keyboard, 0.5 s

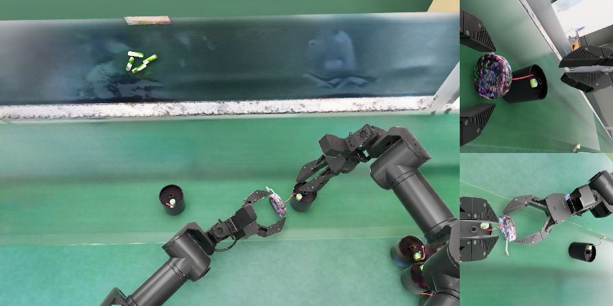R 211 1061 481, -56 81 -17, -24 3 97, 21. L 141 1174 455, 73 41 54, 49 24 -84, 83. Camera 1210, 0 88 48, 100 0 0

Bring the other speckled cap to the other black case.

R> a24 f5 s15 i1 e6 j3 z15 L> a18 r12 s13 z6
